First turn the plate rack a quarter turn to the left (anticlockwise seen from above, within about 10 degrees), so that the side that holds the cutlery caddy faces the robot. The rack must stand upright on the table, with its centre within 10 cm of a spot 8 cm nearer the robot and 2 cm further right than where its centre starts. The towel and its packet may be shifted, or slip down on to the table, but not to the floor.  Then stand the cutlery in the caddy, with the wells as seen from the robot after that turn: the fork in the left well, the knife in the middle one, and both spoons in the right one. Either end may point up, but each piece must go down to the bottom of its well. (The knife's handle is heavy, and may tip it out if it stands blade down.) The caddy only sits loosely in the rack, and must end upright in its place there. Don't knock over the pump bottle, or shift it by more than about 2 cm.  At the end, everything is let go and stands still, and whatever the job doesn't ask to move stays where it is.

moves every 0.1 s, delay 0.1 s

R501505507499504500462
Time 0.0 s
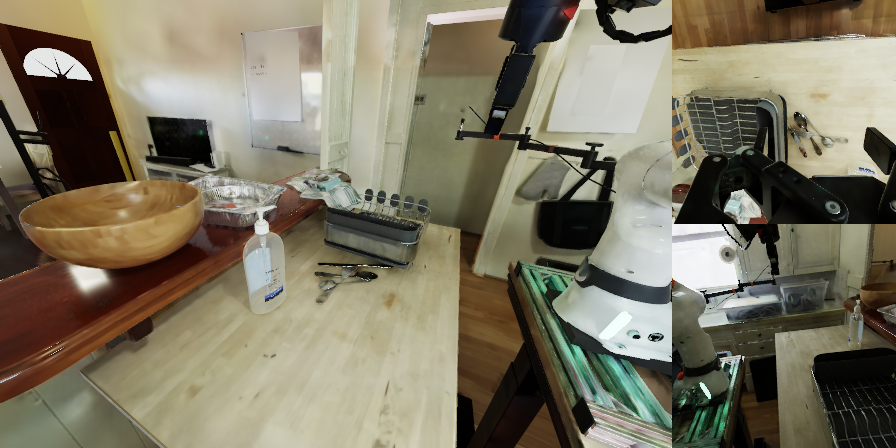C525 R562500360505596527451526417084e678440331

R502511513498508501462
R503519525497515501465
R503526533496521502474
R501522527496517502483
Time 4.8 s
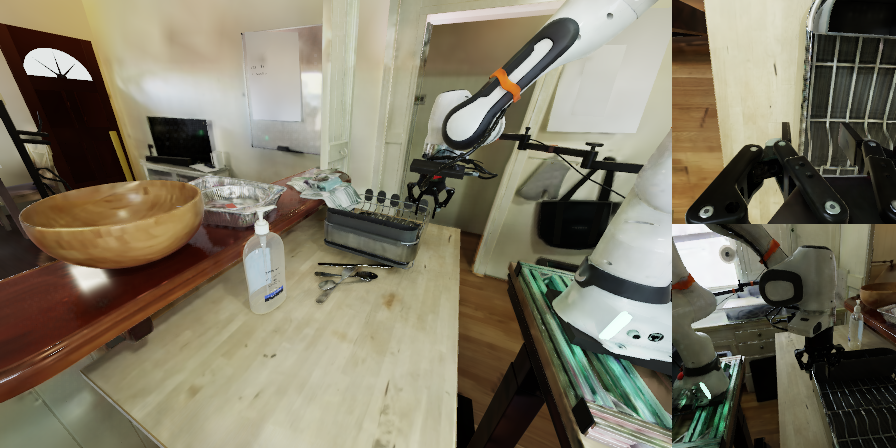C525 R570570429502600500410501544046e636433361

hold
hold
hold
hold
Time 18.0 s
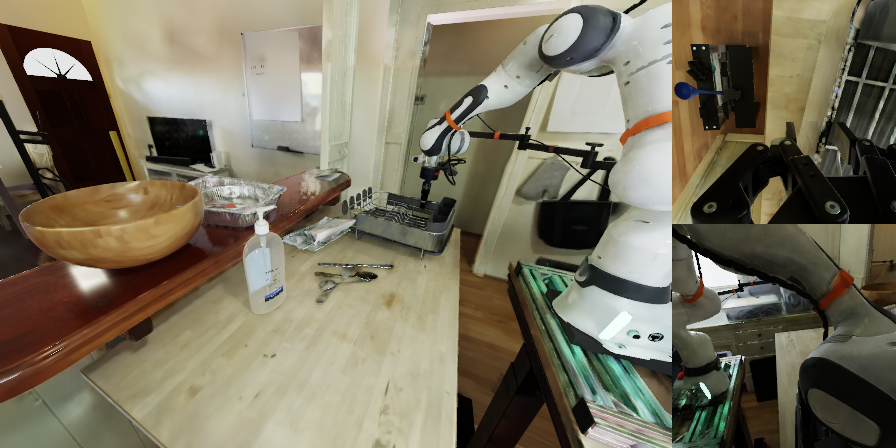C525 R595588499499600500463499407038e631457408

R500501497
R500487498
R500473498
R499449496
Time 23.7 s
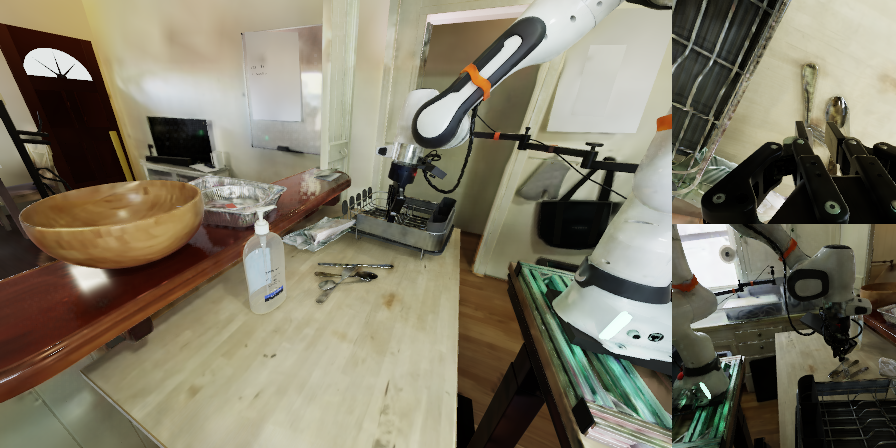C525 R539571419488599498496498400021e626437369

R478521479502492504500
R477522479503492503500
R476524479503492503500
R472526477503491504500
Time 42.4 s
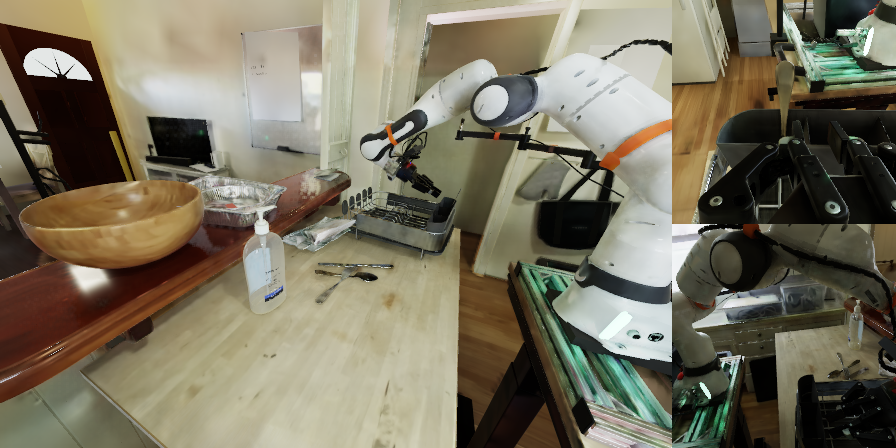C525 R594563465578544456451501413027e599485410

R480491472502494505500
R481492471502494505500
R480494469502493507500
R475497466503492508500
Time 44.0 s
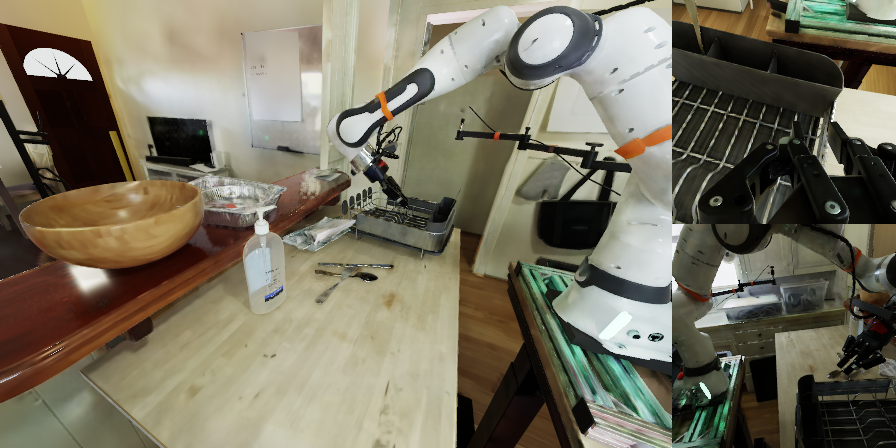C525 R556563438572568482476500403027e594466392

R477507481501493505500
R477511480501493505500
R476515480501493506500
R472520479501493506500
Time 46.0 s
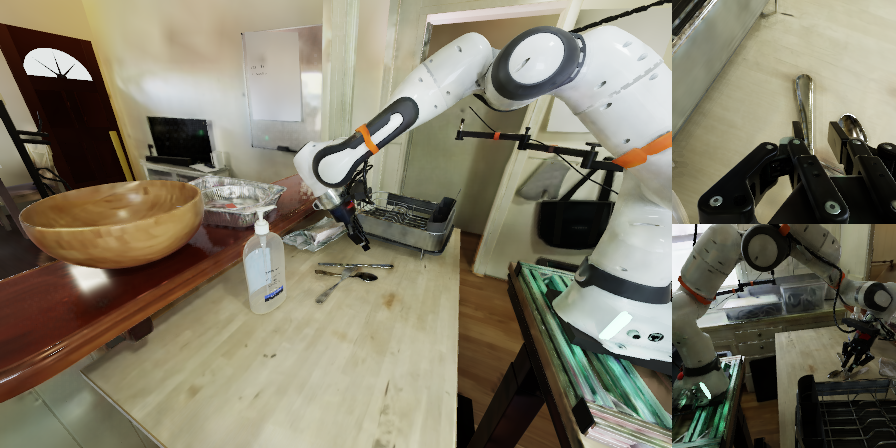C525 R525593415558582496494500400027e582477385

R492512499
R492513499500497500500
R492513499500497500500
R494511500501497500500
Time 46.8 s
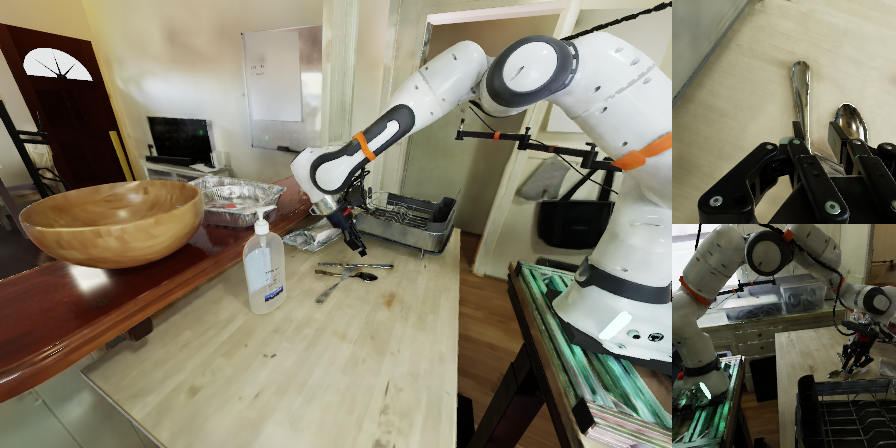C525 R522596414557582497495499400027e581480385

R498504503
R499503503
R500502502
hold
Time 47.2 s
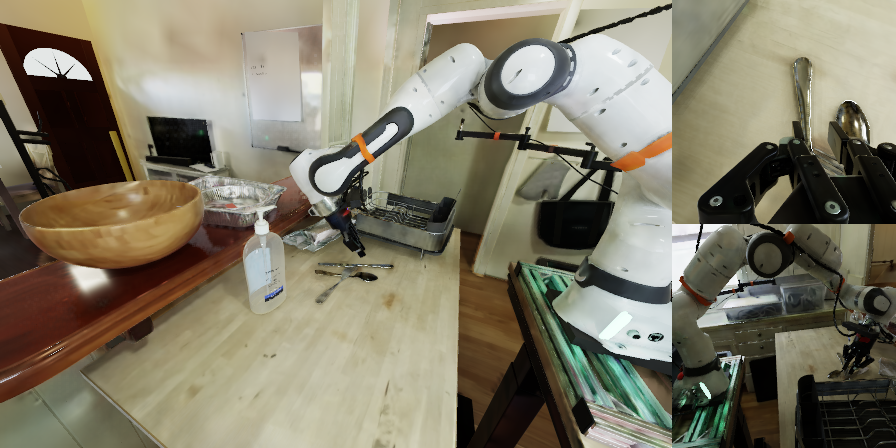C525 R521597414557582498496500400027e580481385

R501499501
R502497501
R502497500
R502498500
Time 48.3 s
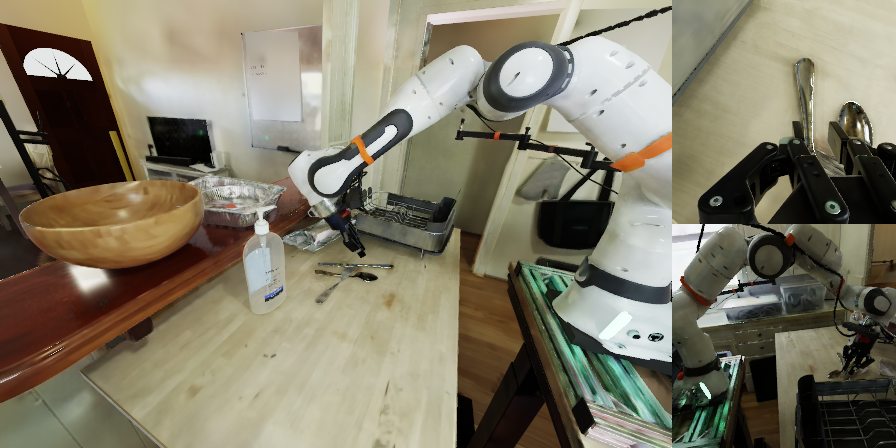C525 R522598414558581499497501400027e580482385

R502524497
R499523498
R497520499
R496517500501500503500
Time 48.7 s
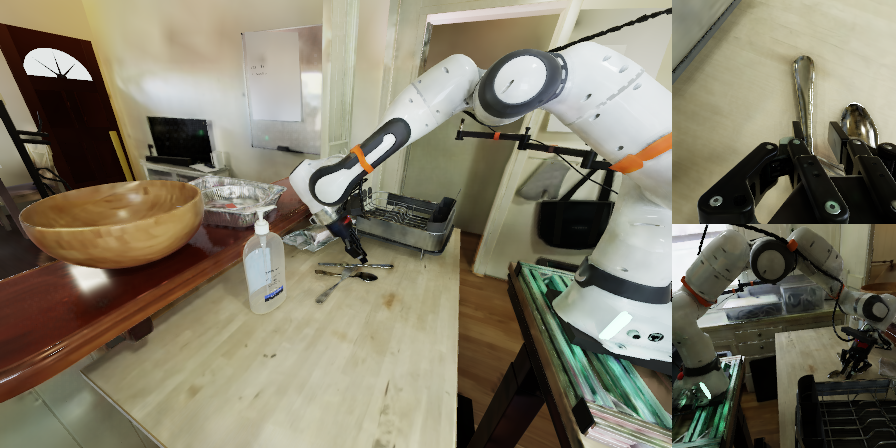C525 R524603413560580498497499400027e579484386

R495515501501500503500
R495513501501500503500
R495512502501500503500
R495511502501500503500
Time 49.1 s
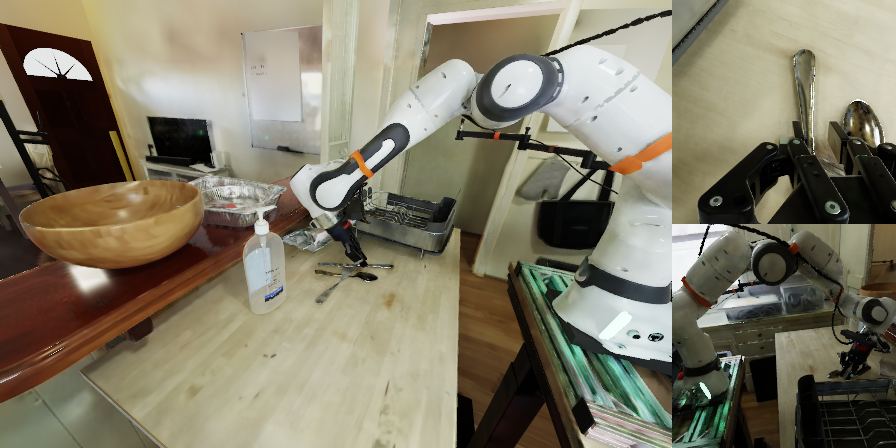C525 R524606413559580498498499400027e578486386

R495510502501500503500
R495509502
R495508502
R495508502
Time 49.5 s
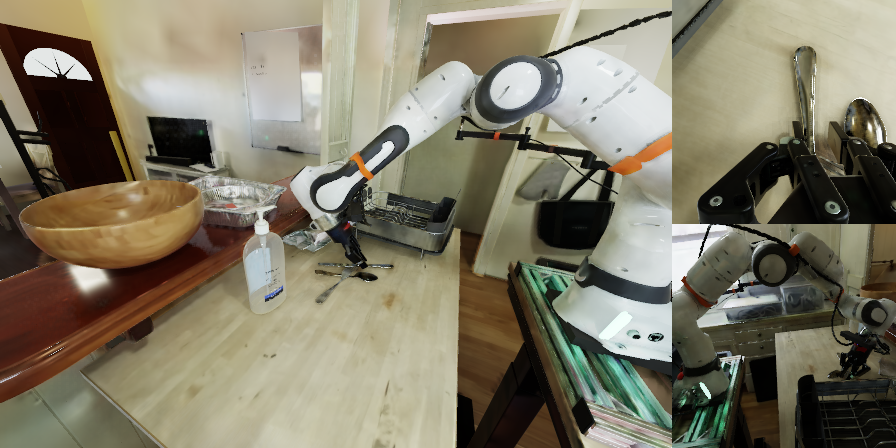C525 R524607413559581498498499400027e578486386

R495507502
R497506502
R498505502
R498504502
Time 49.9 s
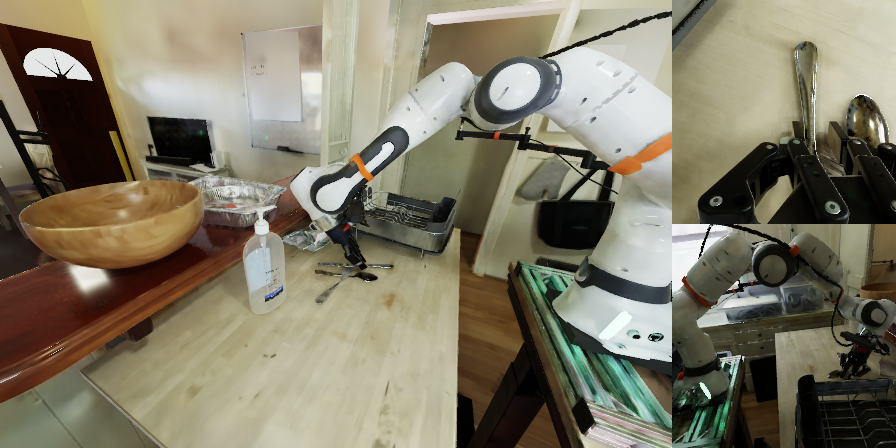C525 R523608413558581498498499400027e578487386

R499503502
R500502501
R501501501
R501501501
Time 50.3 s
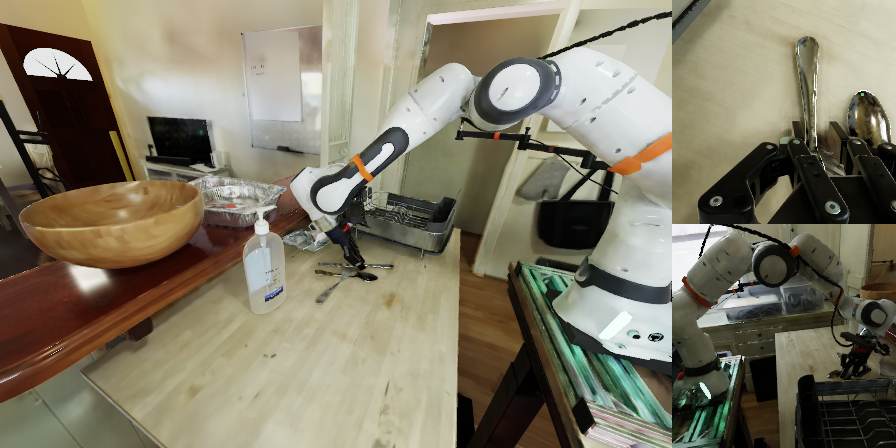C525 R522609413557582498498499400027e578487386

hold
hold
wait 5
R501500501501500500474
R501499501500500500474
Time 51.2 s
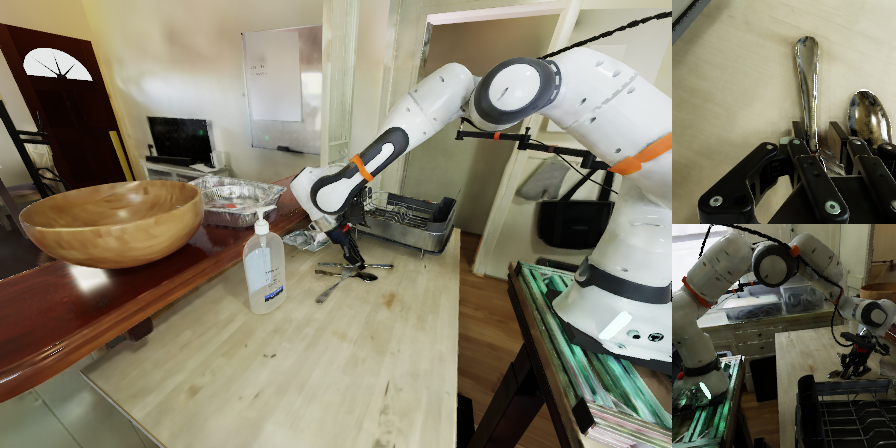C525 R522609413557582499498500400025e578487386

R501499499500500500476
R502499496499500499486
R502497496499500499487
R502496496499500499488
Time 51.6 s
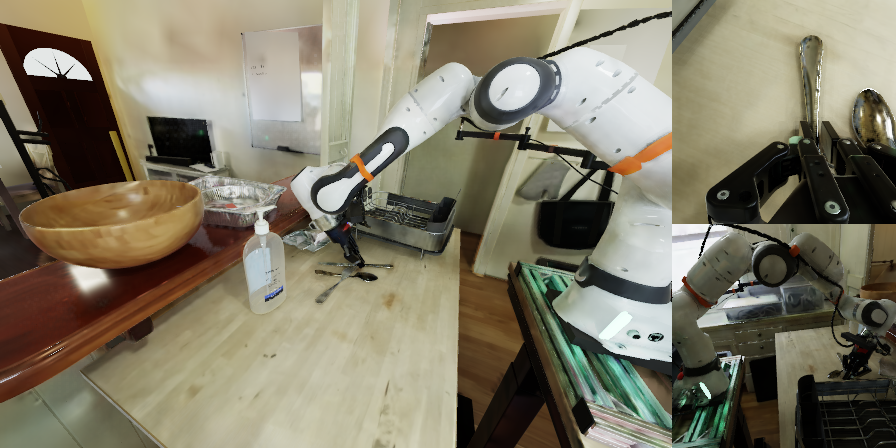C525 R522609414557582499498501400013e578486386

R502490496499500499488
R502484496
R502468496
R502452496
R503454495
R506462493
R509474490498500497490
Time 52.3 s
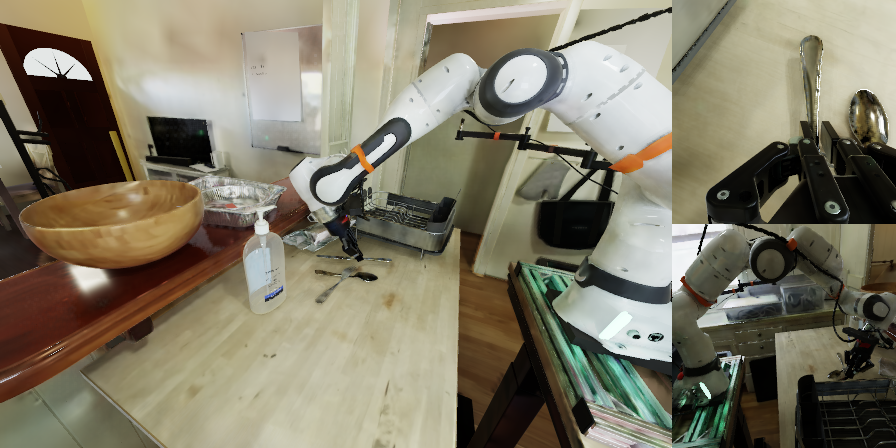C525 R520602416555583501498502400013e579483386

R510483489497500497490
R510486489497500497490
R508486490497500497490
R506486491497500498490
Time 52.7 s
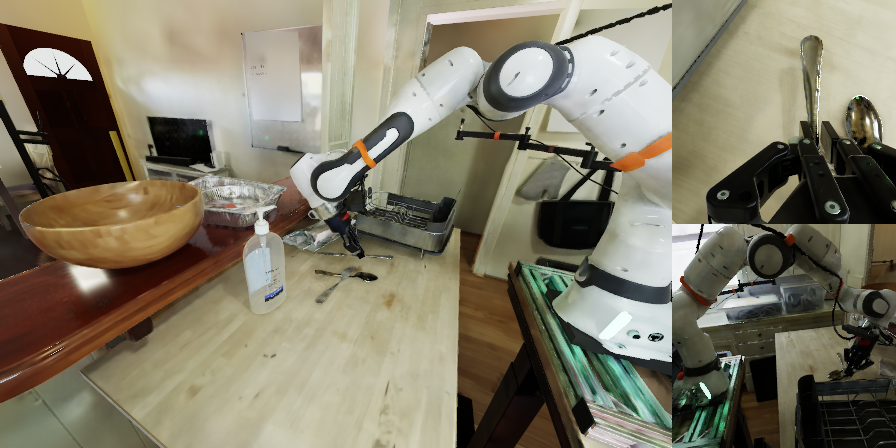C525 R521600415556583501498502400013e580481385

R503488492
R501493494
R500497497
hold
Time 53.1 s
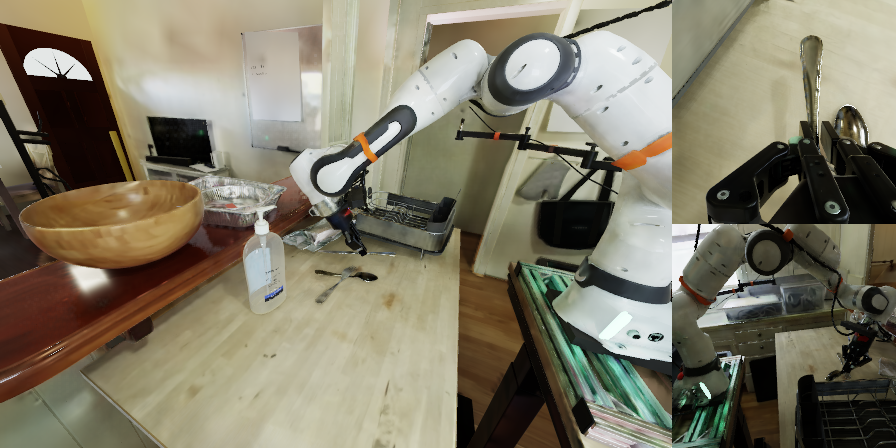C525 R523596413557582500498501400013e581479385

R500503501
R500503501
R499503500
R498502500
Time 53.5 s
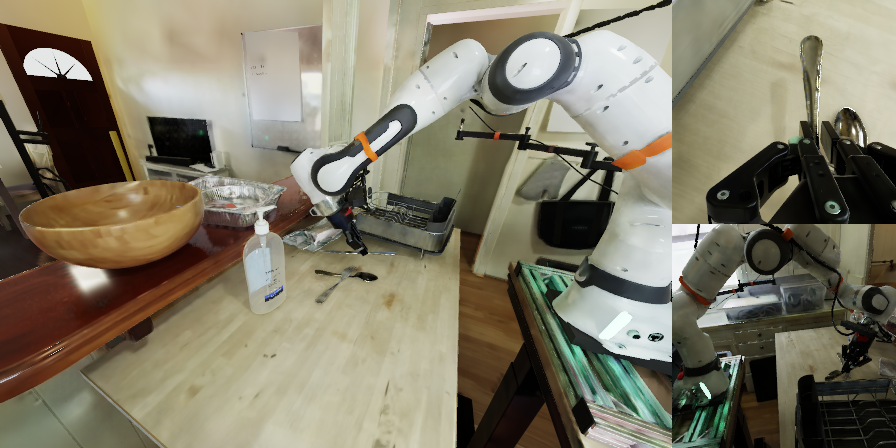C525 R523596413557582499498500400013e581479385

R497502500
R497502500
R498502501
R498502501
R500494502501504502490
R502486504501508504490
R505472507502515508490
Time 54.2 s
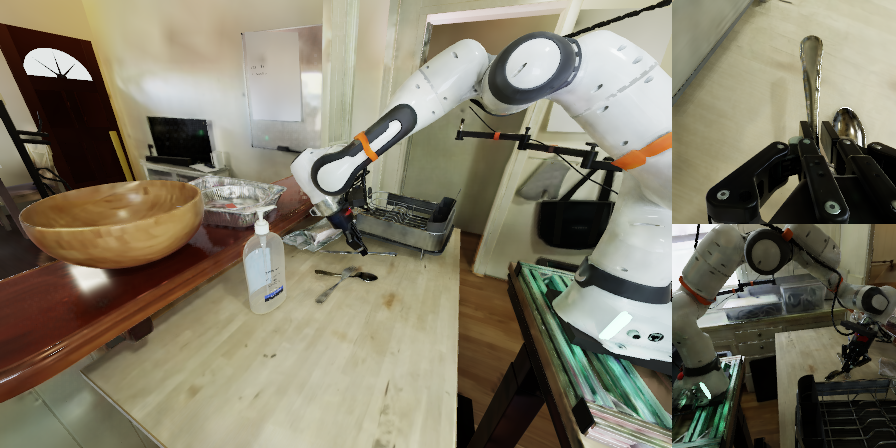C525 R523596413557582498497499400013e582478385

R509460509503520512490
R514452510504524514490
R519449509505525514490
R522450506506525513490
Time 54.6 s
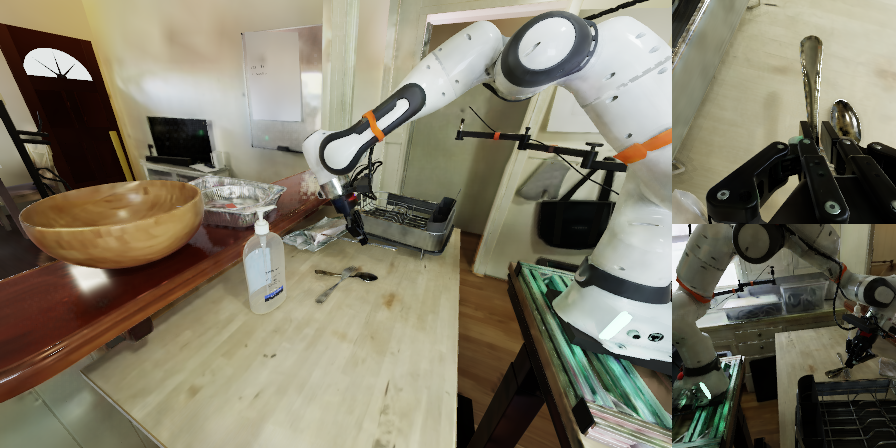C525 R523587417547588488478498402013e588469387

R523454504507525513490
R523458503508525512490
R523461503509525512490
R524463504510526512490
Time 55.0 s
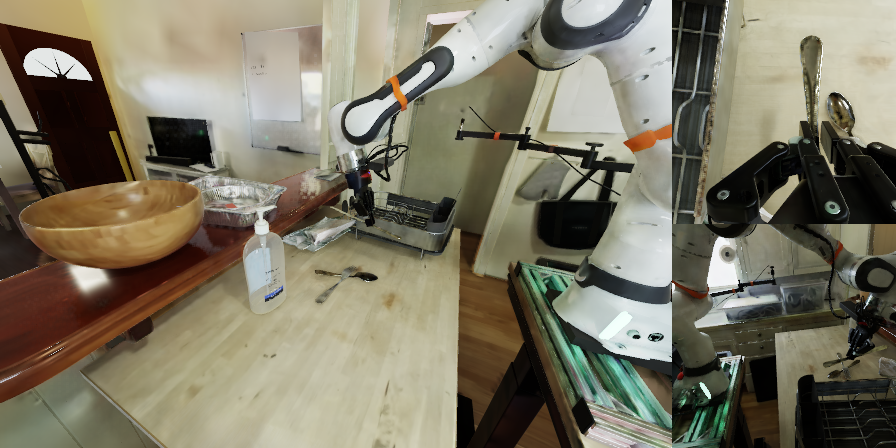C525 R527573420531593482455498411013e601455385

R524464506511526511490
R525466507511526511490
R525467508512526510490
R525468509512526510490
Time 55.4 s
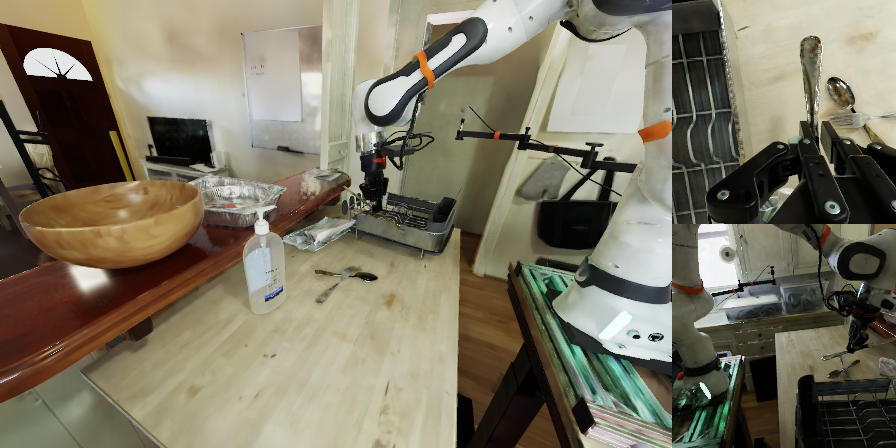C525 R531563423516597485434499425013e612445378

R525469509513526510490
R524471509513526509490
R524472509513526509490
R524474510514526508490
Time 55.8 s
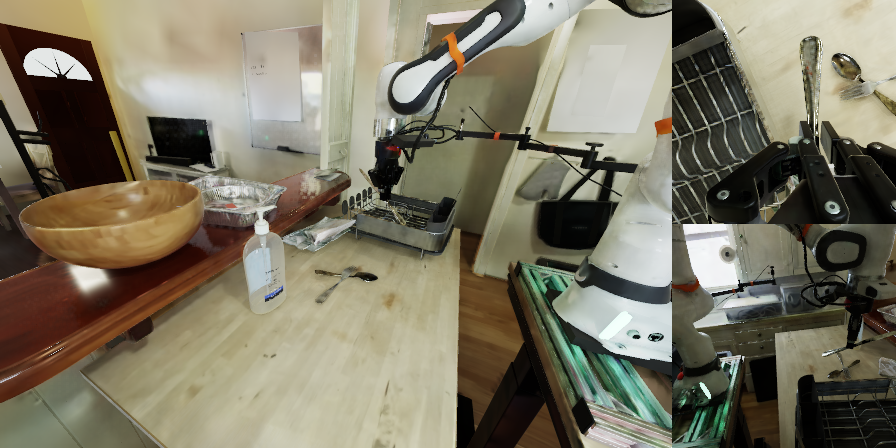C525 R537555428505600494417501444013e623438370

R524475511514525507490
R525476512515525506490
R526477515516525505490
R527478516517525503490
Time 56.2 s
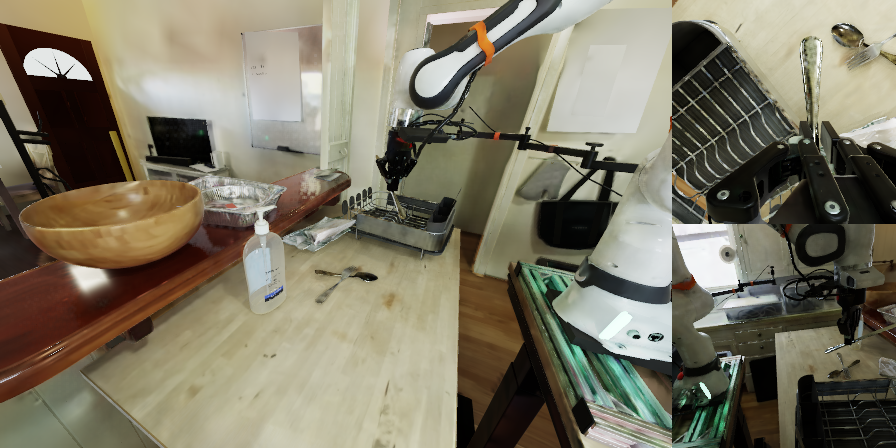C525 R542548431498600505406500467013e631434363

R527479516517524503490
R526480516517524502490
R525481516517524502490
R524482516517524501490
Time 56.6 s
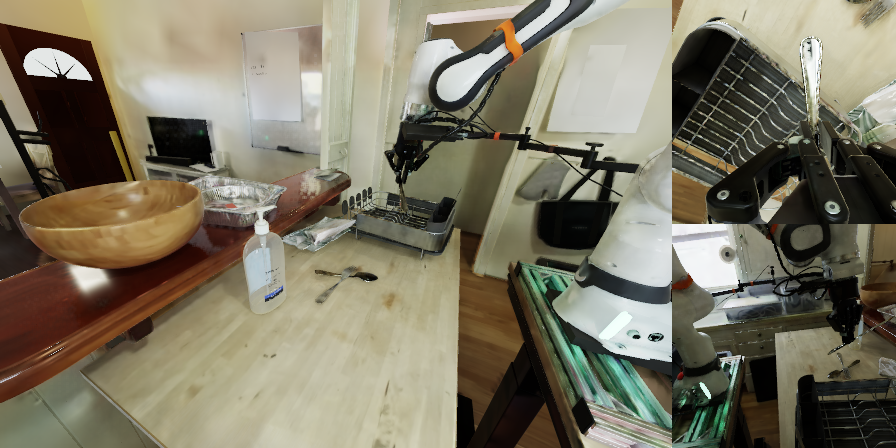C525 R549543436499598519400501492013e638433357

R524483517517524500490
R523484517517524499490
R524484517517523498490
R525484517517524497490
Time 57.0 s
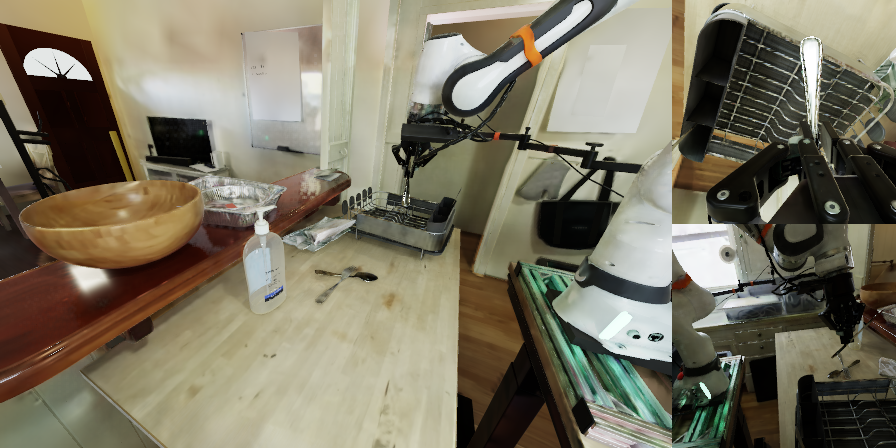C525 R556540441506594533401501517013e640432353

R527483516516524495490
R528482516516524494490
R527480518516524493490
R526478519515524492490
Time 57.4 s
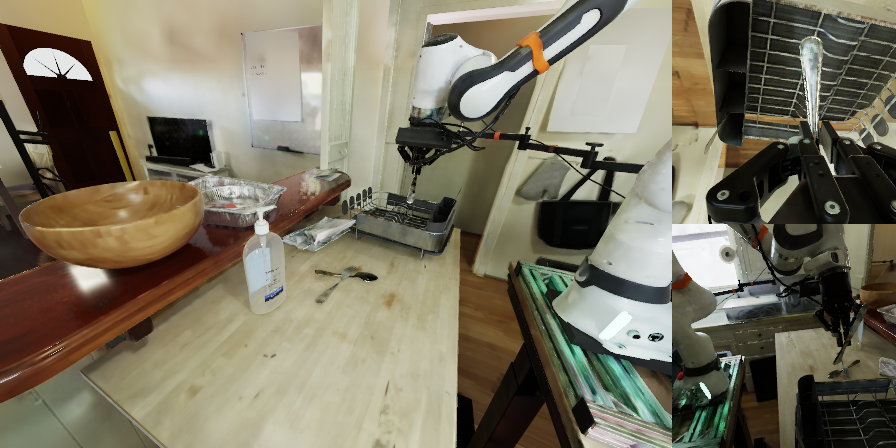C525 R565537445522588543410501544013e640432351

R524478521515524492490
R524480522514524491490
R523482523514524491490
R524485523513524490490
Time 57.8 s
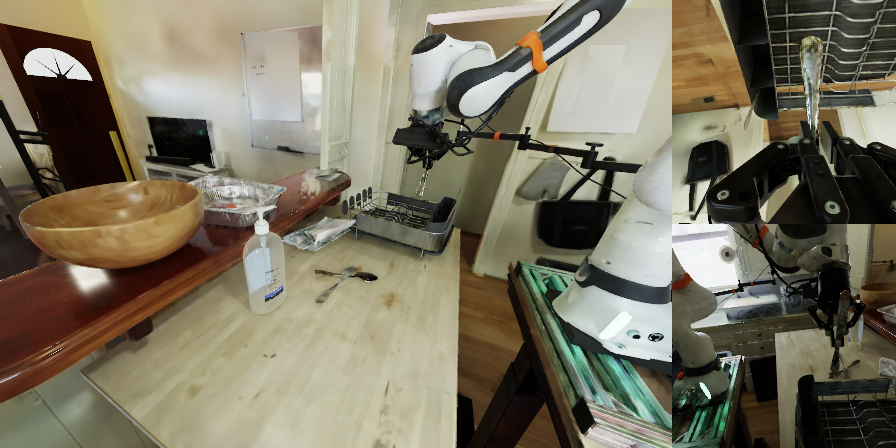C525 R574533449538581546422501562013e639432352

R525486523512524489490
R530488521511522489490
R534489519509520490490
R530491516508515492490
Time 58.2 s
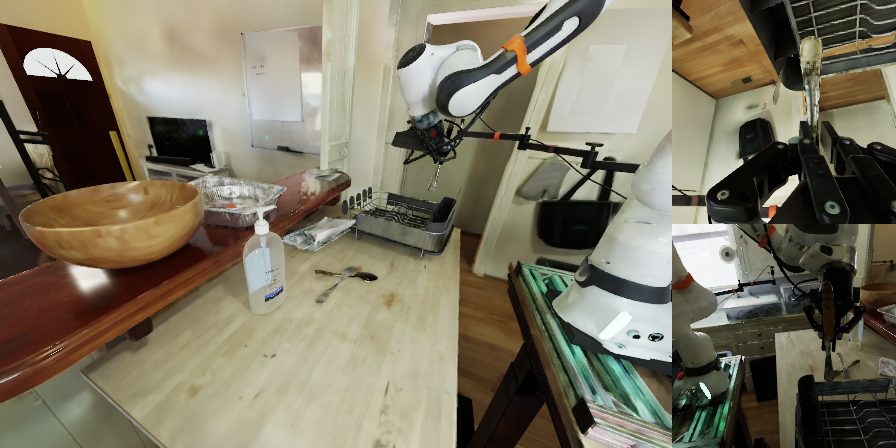C525 R584530452556571541440502580013e635433356

R530500513507512493490
R531509511506510494490
R533515509505508494490
R525522508504505495490
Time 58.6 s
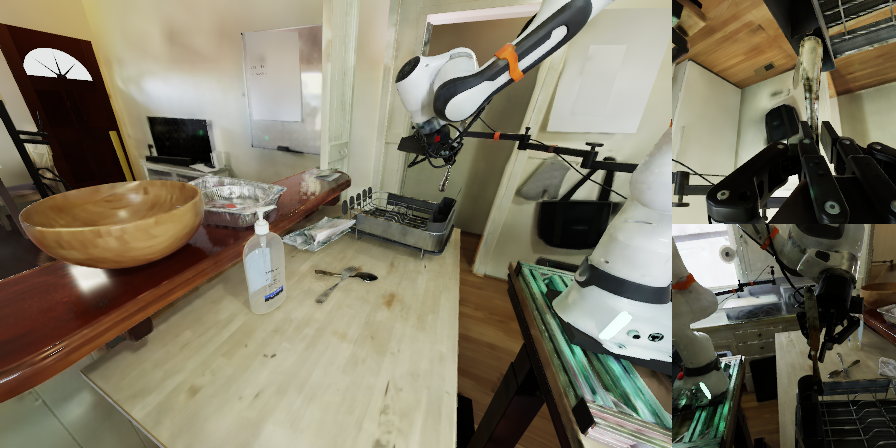C525 R594531454566566536451502587013e634433360

R515526507504502496490
R505529507504500498490
R499532508504499499490
R496539509503498500490
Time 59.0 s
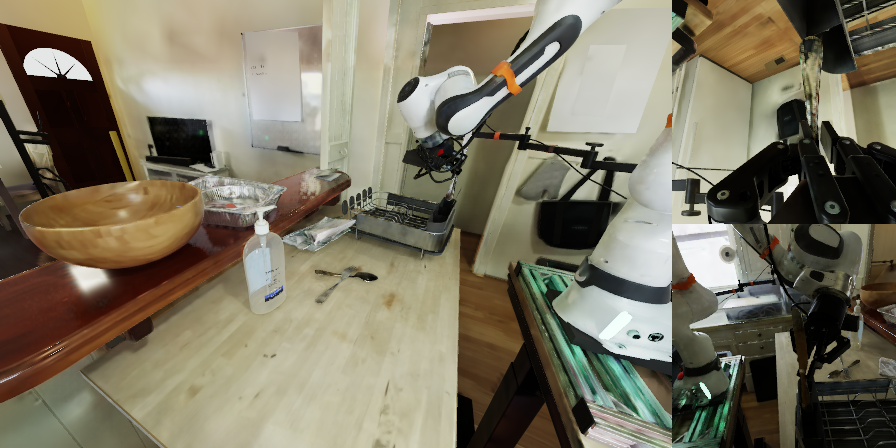C525 R600539454570563533456502590013e632434363

R495544509503498500490
R495533509503498500490
R497532511503498500490
R498530512503498500490
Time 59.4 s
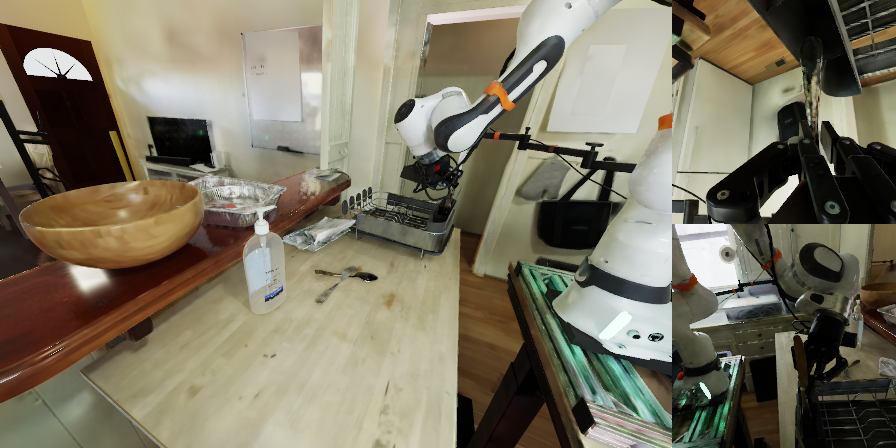C525 R600551454571563533456502590013e629436369

R499529513503497501490
R498522512502497501490
R498519511502498501490
R498516510502498501490
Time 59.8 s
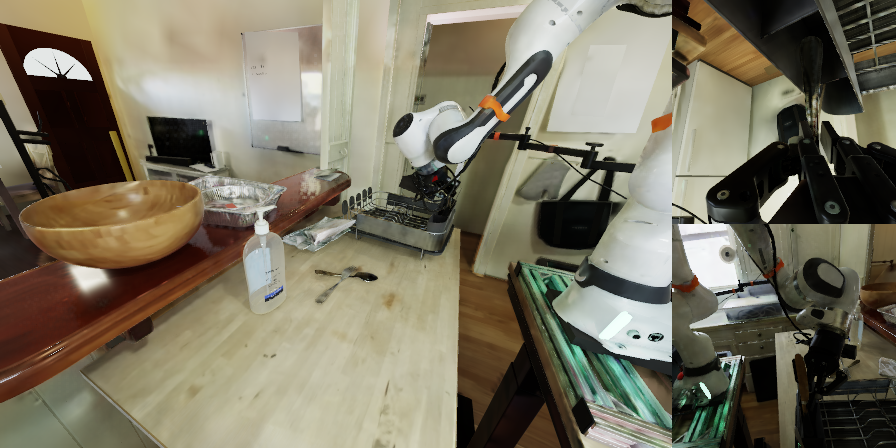C525 R601558455570563533456502590013e626438374

R498515510503498501490
R498515511503498500490
R498514510503497500490
R498513510502497500490
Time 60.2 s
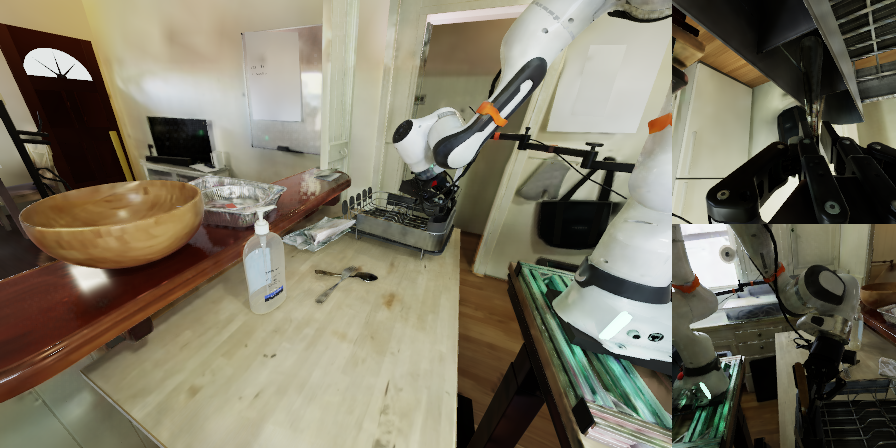C525 R601562455571563533456502590013e625439376

R498512510502498501490
R498512510502498501490
R498509510502498501490
R497507509502498500490
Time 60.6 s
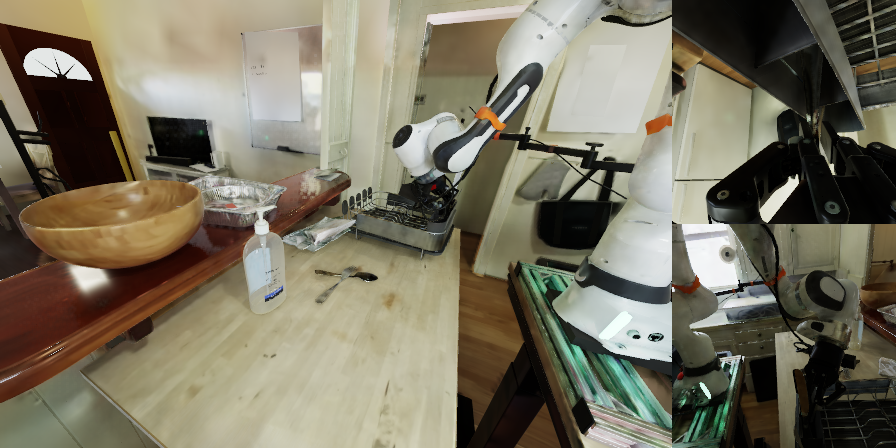C525 R602565455570563533456502590013e624440378

R497504509502498500490
R496503509502498500490
R496503509502498500490
R496503509502498500490
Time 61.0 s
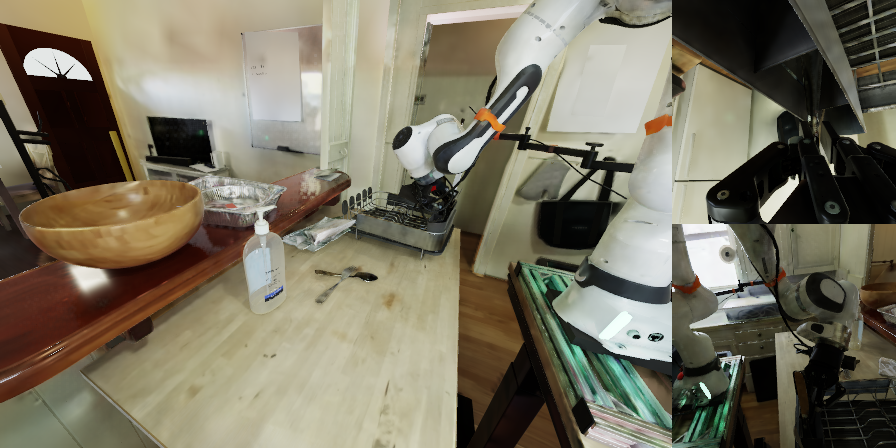C525 R602566455570563533456502590013e624440379

R496502508502498501490
R496501506
R496500504
R497499502
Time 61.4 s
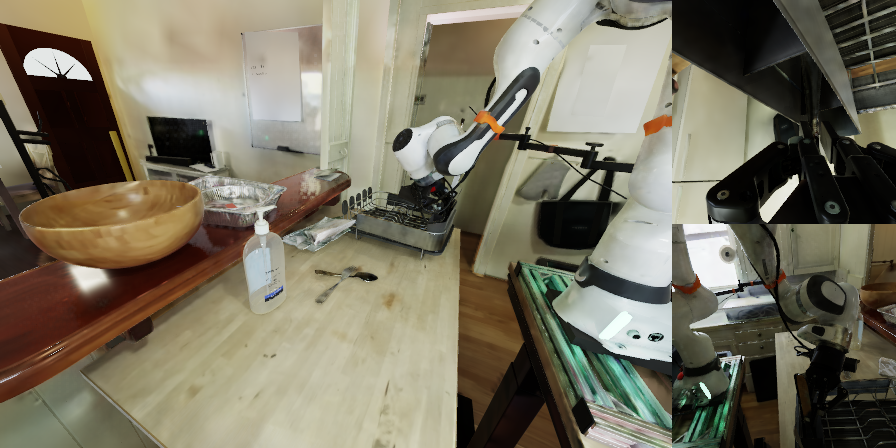C525 R601567458570563535455500589013e624441380

R498499500
hold
hold
hold
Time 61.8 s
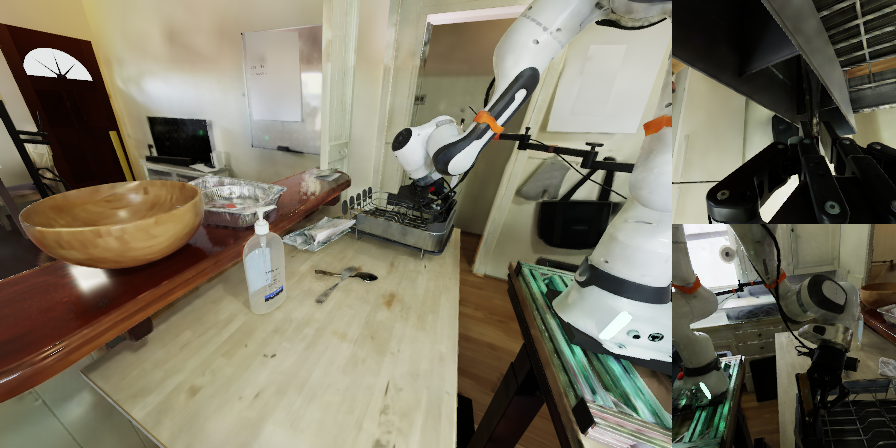C525 R601567458569563536454500589013e624441380

hold
R501500499500500500514
R501500499500500500514
R501500499500500500514
R501500499500500500506
